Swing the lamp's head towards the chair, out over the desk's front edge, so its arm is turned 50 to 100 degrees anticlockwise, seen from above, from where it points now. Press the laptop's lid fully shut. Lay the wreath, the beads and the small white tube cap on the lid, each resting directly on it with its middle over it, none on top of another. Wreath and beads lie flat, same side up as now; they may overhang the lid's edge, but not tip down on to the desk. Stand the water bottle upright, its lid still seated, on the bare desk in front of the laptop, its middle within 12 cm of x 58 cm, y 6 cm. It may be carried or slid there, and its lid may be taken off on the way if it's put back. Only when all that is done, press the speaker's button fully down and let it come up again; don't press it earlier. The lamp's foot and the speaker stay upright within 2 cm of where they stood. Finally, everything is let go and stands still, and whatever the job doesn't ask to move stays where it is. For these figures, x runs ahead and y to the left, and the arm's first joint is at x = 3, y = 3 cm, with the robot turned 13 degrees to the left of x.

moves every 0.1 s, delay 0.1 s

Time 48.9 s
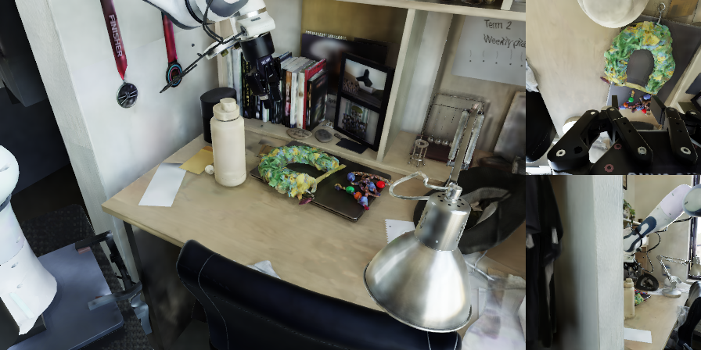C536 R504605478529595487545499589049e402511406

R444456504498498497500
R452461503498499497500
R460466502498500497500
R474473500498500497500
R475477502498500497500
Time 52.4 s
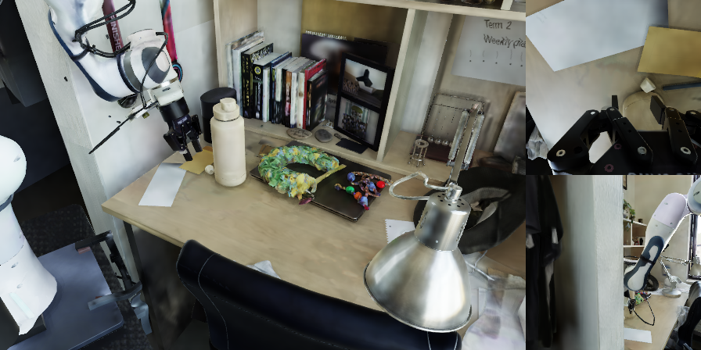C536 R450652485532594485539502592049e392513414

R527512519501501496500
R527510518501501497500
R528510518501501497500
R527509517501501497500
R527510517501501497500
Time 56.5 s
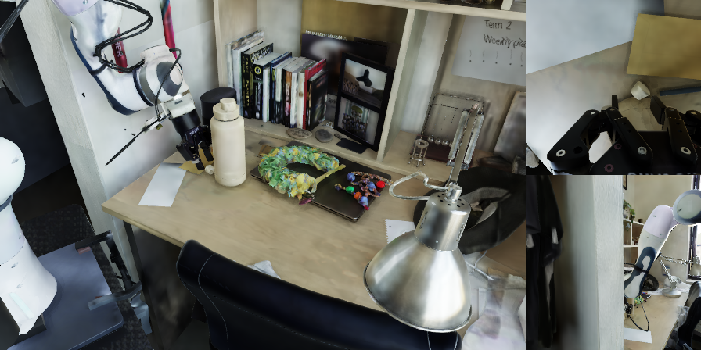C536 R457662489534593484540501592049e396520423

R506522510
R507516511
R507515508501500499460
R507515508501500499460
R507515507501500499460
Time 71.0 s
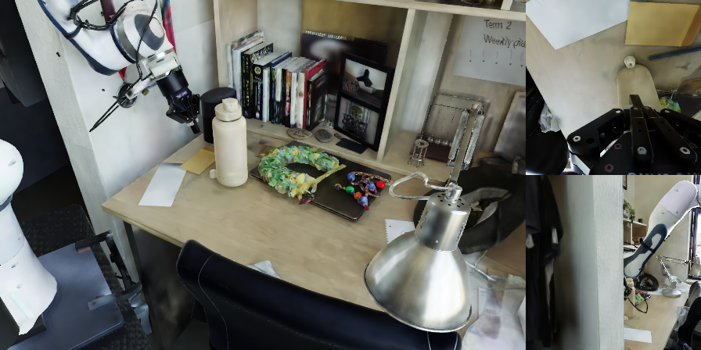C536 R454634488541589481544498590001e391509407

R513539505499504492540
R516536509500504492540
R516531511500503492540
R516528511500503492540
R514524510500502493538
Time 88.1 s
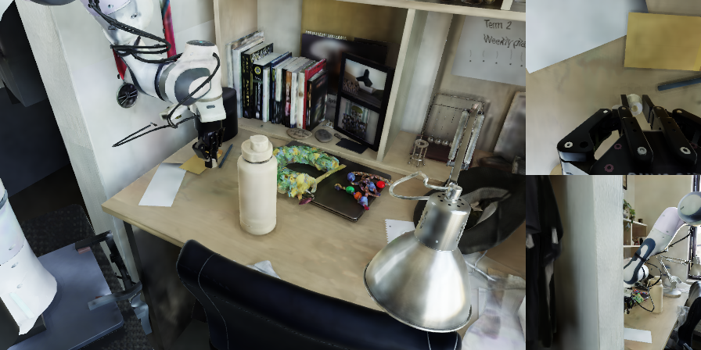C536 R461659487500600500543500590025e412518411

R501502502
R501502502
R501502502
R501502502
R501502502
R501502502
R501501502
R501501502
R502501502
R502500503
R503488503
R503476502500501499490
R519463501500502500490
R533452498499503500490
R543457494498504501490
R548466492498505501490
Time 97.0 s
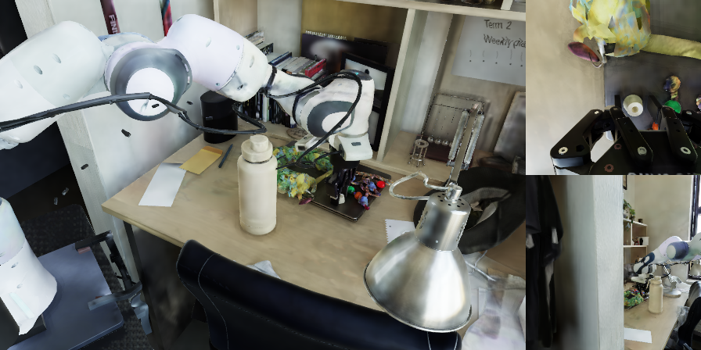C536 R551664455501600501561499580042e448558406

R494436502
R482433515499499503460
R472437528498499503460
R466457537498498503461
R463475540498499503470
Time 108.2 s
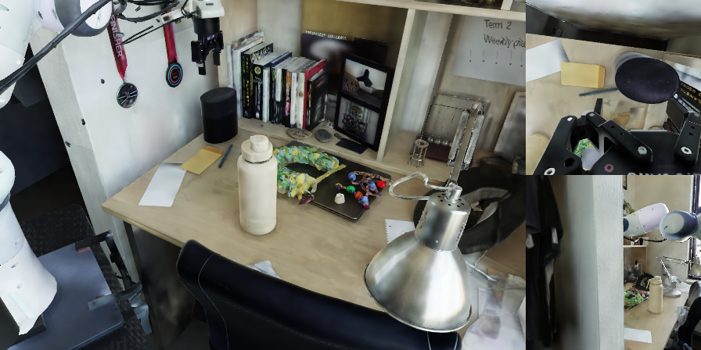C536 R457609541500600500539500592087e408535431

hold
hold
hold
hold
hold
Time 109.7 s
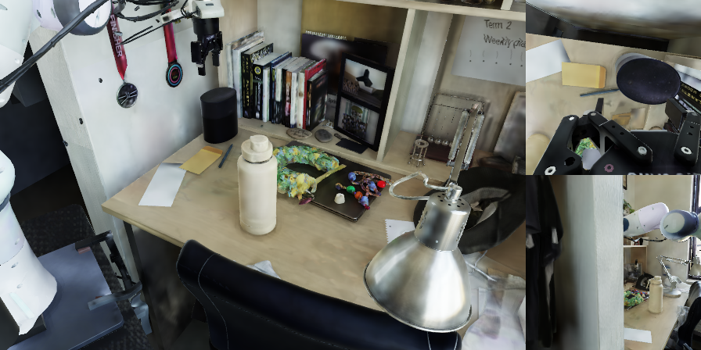C536 R457610541500600500538500592079e408534431

R501537507500500500460
R502531506500500500460
R502527505500500499460
R502522505500500499460
R501520504500500499462
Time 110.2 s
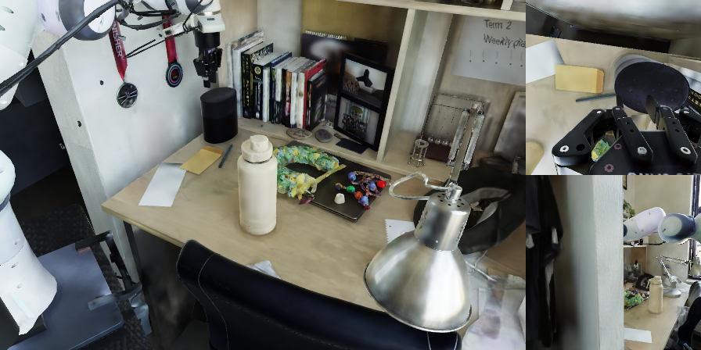C536 R457620542500600500538500592033e409537433

R501516503500500499471
R502515503500500499481
R502514503500500499490
R502514503
R501514503
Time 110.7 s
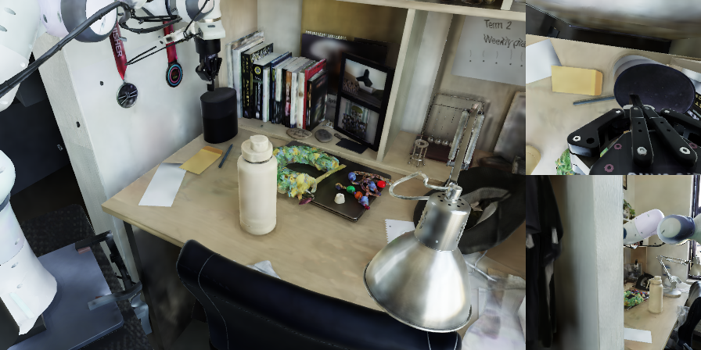C536 R457624542500600500538500593000e409538433

R501515502
R501513502
R501510502
R501508503
R501506503
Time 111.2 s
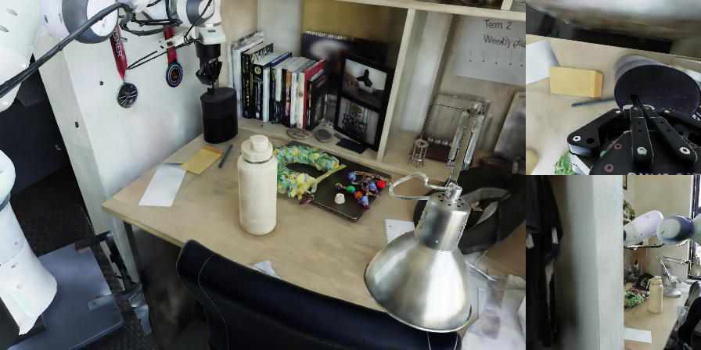C536 R457627542500600500538500593000e409538433

R501505503
R501505503
R501505503
R501505503
R502504502
R502502502
R503500501
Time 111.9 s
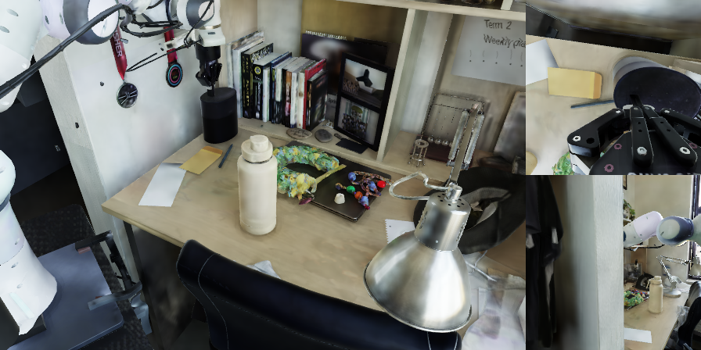C536 R456629543500600500538500593000e409539434

R503498501
R502498501
R501498501
hold
hold
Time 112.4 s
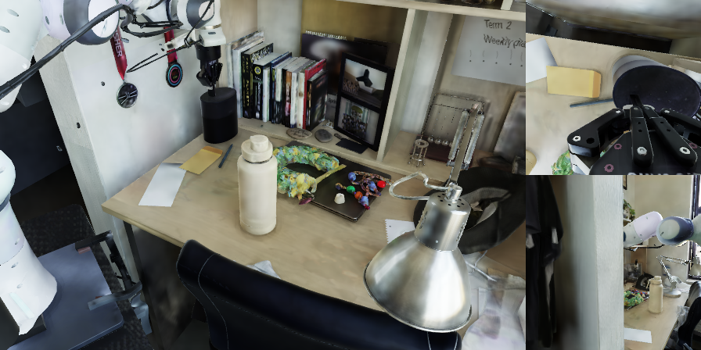C536 R457629543500600500537499593000e409539434

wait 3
R500504500
R500508500
R500511500
R500513501
R500509501
R500508502
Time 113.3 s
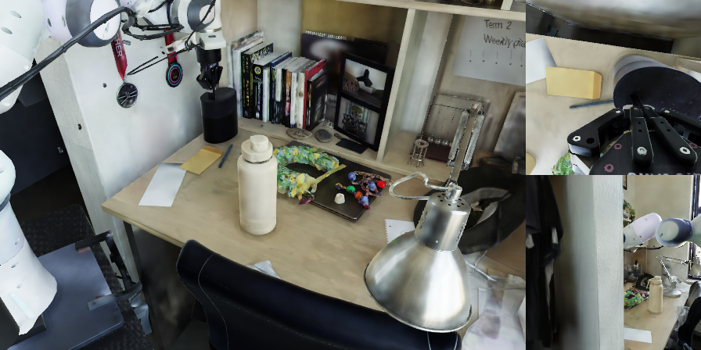C536 R457632543500600499538501593000e409540435

R501508502
R501510503
R501513503
R501516503
R500517503
R500517503
R500517503
R500517502
R500517502
R500517502
R500517502
R500517502
R500517502
R500508501
R500499501
R500487500
R500476500
R500465499500501500540
R498458495499501501540
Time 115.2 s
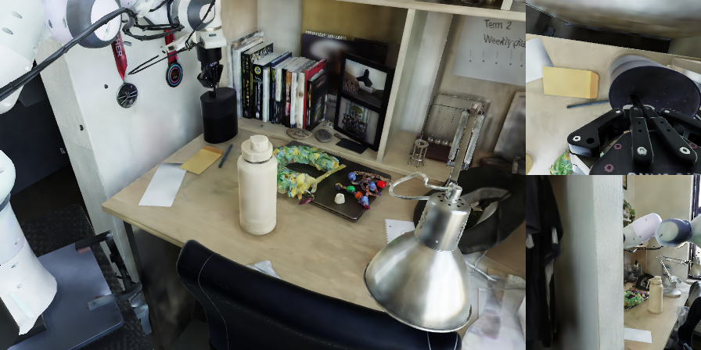C536 R458629544501600501538499593001e409541435

R496454493499500501540
R496453492499500501540
R495458492498500502540
R495462492498500502540
R495475493498500502540
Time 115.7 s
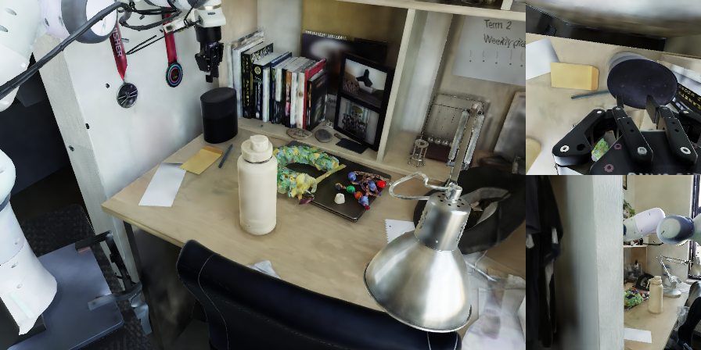C536 R458615545502600501538498592041e409538434

R495485493499500502540
R495493493499500502532
R494496493499500502524
R494496493499500502515
R494496493499500502506
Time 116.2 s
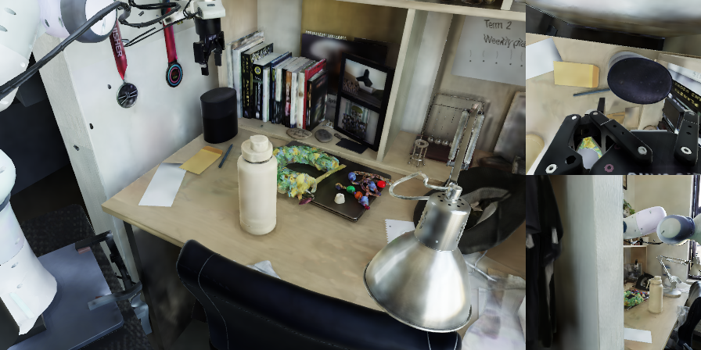C536 R458611545502600501538498592084e408538433

R495496493
R495496494
R496498495
R497500496
R498501497
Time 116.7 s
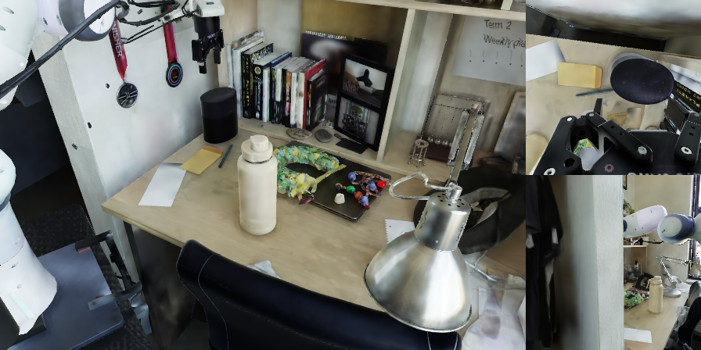C536 R457609543501600500539499592087e408537433

R500502498
hold
hold
R502500502
R501500503
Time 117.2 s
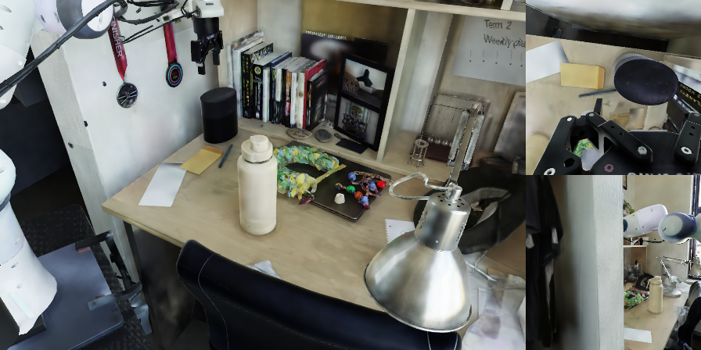C536 R457610542500600500539500592087e408536432

R501500503
R501500503
R501500503
R501500503
R501500502
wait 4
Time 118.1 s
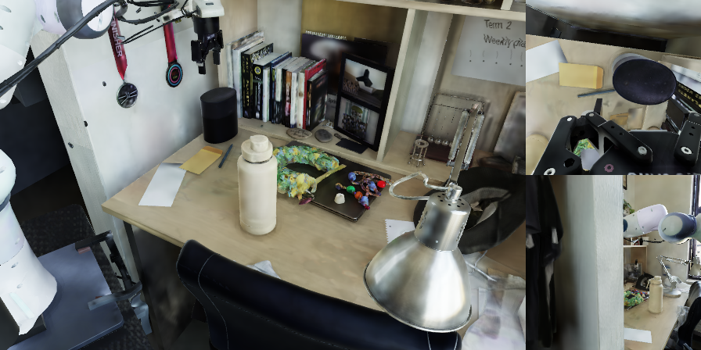C536 R457610543500600500539500592087e408536432

hold
hold
hold
hold
hold
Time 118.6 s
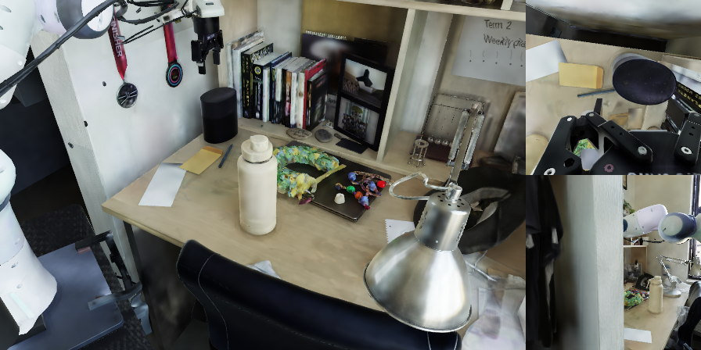C536 R457610543500600500538500592087e408536432

hold
hold
hold
hold
hold
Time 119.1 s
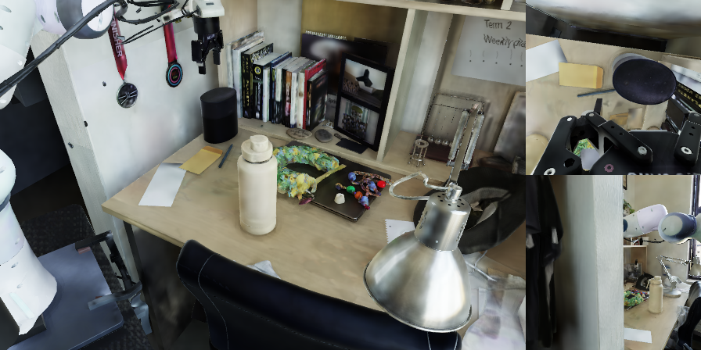C536 R457610543500600500538500592087e408536432

done
